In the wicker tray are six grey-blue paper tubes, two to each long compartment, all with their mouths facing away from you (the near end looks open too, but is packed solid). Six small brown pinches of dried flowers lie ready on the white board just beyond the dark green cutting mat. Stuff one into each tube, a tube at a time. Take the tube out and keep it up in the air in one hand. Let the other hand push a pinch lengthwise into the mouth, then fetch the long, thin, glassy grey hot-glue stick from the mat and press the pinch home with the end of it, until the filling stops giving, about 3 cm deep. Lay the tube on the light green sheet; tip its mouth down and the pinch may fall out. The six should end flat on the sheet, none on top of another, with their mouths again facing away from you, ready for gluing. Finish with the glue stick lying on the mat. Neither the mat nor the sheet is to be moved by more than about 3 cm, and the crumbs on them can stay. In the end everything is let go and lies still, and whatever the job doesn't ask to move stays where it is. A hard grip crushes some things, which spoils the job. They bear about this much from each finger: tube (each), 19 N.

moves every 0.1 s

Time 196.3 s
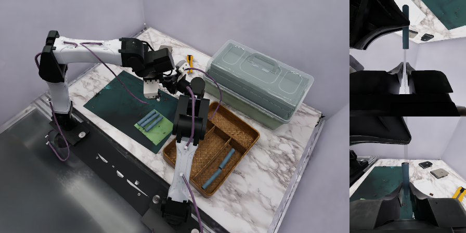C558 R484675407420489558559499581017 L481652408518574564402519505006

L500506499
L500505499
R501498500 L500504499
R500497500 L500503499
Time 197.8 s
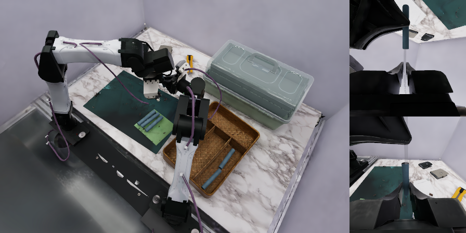C558 R484674407420488558559496581017 L481652408518574564402520505006

L488467504
R500503501497500500500 L485459506
R500506501495500501500 L482452507
R500510496488505501500 L477455512498495496495
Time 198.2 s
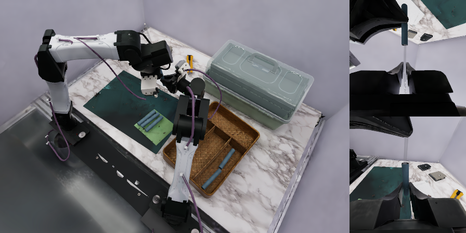C558 R484673407419487558559493581017 L479647408518577561402520504006

R499513490482511501500 L473462516495490492495
R499514485478516500500 L469474516491485488495
R498511484477520499500 L468479514489482485495
R500512486477521498500 L469484508489481481495
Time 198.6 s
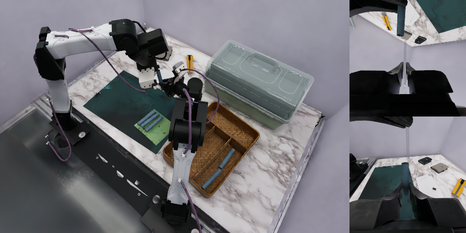C558 R482673402427496568568505574017 L474646412516583554404525489006

R503520485475523498500 L470491504488481480495
R504527484473523499500 L471500501488480481495
R505531482472523499500 L476505501488480480495
R505530480472523498500 L480507502488479479495
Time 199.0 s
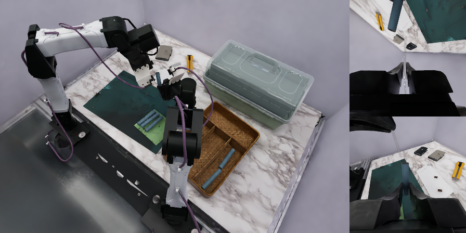C558 R481674397441510580580517557017 L465651411517588544411533468006

R505528479472523498500 L482507502488479478495
R505527477472523498500 L483505503488479477495
R505528476472523498500 L484504503488479477495
R505530474471523499500 L485504502489479477495
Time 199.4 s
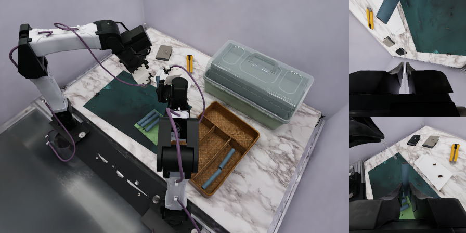C558 R480676393457527586590524537017 L458659411521591535425538446006

R506532472471523499500 L487505502489479477495
R506532470471523500500 L488506502489480477495
R507531469471523499500 L489506503488480477495
R506530468471524499500 L490505503488480477495
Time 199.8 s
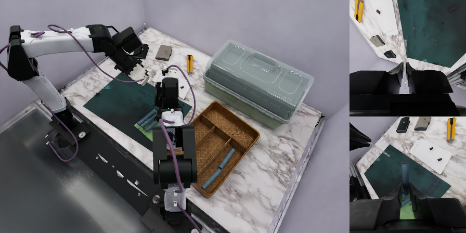C558 R480680386474546585595528514017 L451667411528593526443538427006

R506527469472524499500 L491505503489480477495
R506521471473524499500 L492506503489480477495
R507514475475524498500 L493506503489480477495
R507510475476524498500 L494506504489480477495
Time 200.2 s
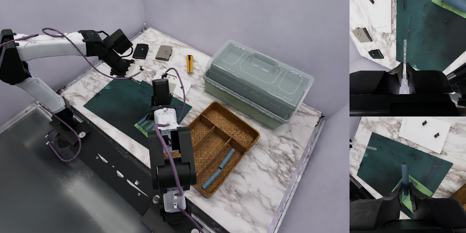C558 R479686379490565575596528489017 L445676410536591519465532412006

R507511473476524498500 L495506504489480477495
R507514470475524498500 L495506505489481477495
R507516469474524497500 L496505505489481477495
R507519468474524497500 L496505506489481477495
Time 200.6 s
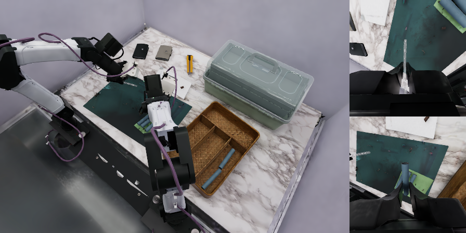C558 R478685374503577564591524467017 L439684409546588514488521403006

R507523466472524496500 L497505506490482477495
R507527463471524496500 L497505506490482477495
R508527463471524495500 L498504507491483478495
R508522468477518495500 L504496508495487482495
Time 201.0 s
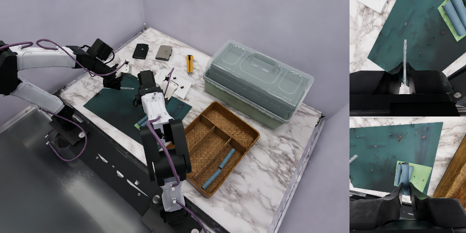C558 R478688369513588546583516447017 L433692408556582511510507401006

R509522472480515495500 L507495509498491485495
R509521475484511495500 L510494510500494487495
R508520480486510495500 L507497510501495489495
R507519482487508495500 L505498510502495490495
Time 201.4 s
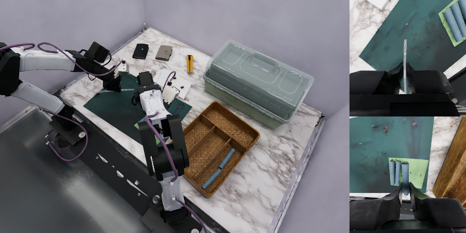C558 R478692365517592535578509438017 L433695408561578511517500401006

R506517484489507495500 L505497510502496492495
R506515486490506495500 L505496510503496492495
R506515486490505495500 L505495511503497493495
R507515487490505495500 L505497511503497493495
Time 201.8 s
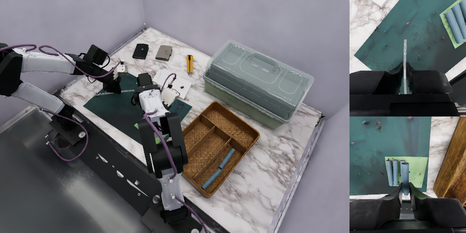C558 R478694363519593531575507434017 L433697408564576512520498402006

R507515487490505495500 L504497511502497494495
R507512487491504495500 L505495510503498495495
R507510488492503495500 L505493510503498496495
R507508489493502495500 L506491510504499497495
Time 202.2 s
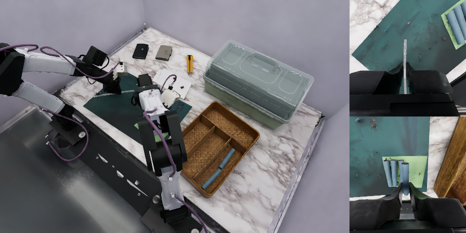C558 R478695363520594529574505432017 L433699408565575512522496403006

R507508490493502495500 L505491509504499497495
R507508490493502495500 L505491509503499497495
R507508490493502495500 L504491509503499497495
R506507490493501496500 L504492508503500498495
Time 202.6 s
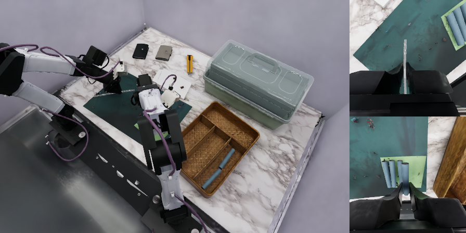C558 R479696362522594526573502432017 L433698409566574513523497403006

R505505491495501497500 L503492507503500498495
R503502494497500498500 L504493506
R501500497 L503493505
L503493505
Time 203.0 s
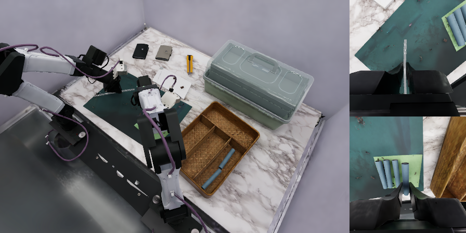C558 R480697360524594522573497431017 L433698409566574514523497403006

L503494504
L503495504
L501497502
hold
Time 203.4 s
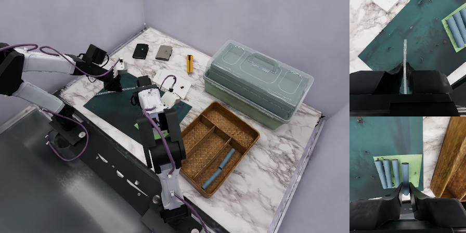C558 R480697360524594522573497431017 L434697410567573514523498403006

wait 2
R500506500 L500507500
R499511499 L500513500
R499515499 L500517499
R500519497 L498523497
R500522495 L495526493497500502495
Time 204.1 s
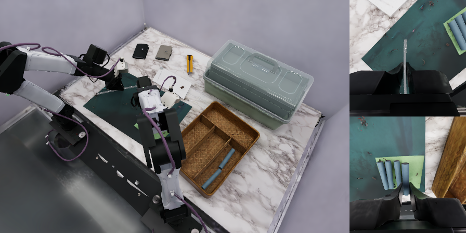C558 R479699361524594524573499431017 L435697412569571517523501403006

R500522495 L494526492497500503495
R500519495 L494522492497500503495
R499516498 L494520492497500502495
R498514499 L493519491497500503495
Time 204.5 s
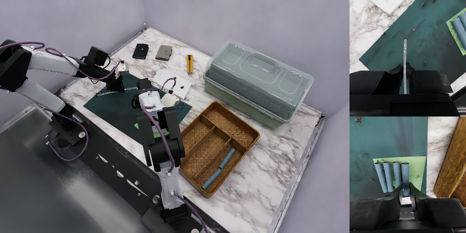C558 R479702361524594524573499431017 L436700413569570517523501403006

R498513500 L493519490497500503495
R498510500 L493518490496500503495
R499506500 L492517490496500503495
R499504501 L492517490496500504495
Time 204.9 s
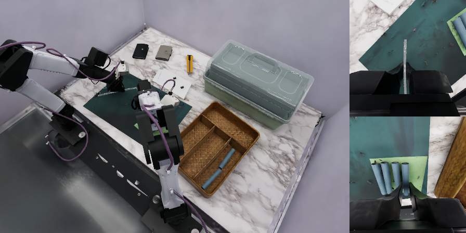C558 R479704361524594522573497432017 L436700413569570517523501403006

R499503501 L492517489496500504495
R499503501 L492517489496500504495
R499503501 L492515490496500503495
R499503500 L495509494498500502495
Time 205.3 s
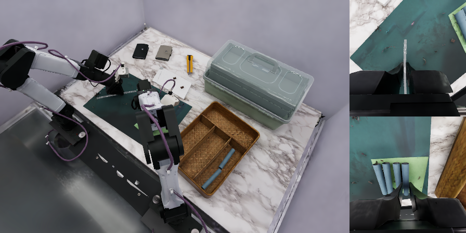C558 R478704361524594523573498431017 L434704410567572515523498403006

R500503499 L499503498
R500502498
R500501498
R500501498
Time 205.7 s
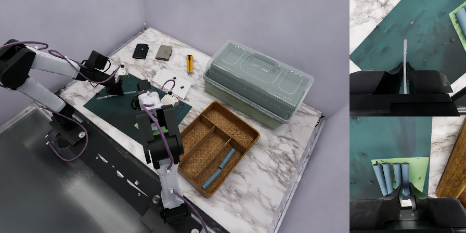C558 R478704362524594523573498431017 L434704410568572515523499403006

R500501498
R500501498
R500501498
R501501498
R501501498
R501501498
R501501498
R500501498
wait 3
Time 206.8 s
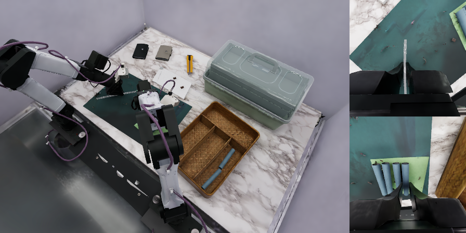C558 R478705361524594523573498431017 L434704410567572515523499403006

R500492499500500501514 L499492500500500500521
R500483499 L500484500499500500521
R501467499 L504468504500498500519
R501451500501500501492 L511451509501495500500
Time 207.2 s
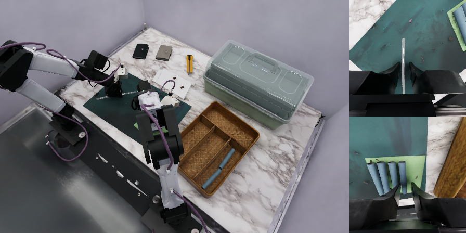C558 R479704359525595520573495432029 L433702410566574515524498403026

R508439501503499502490 L525454513502494499500
R514433499505499503493 L534467510500494499500
R521436493504499503500 L535486504497493500500
R531450486503498503500 L535497504496492501500
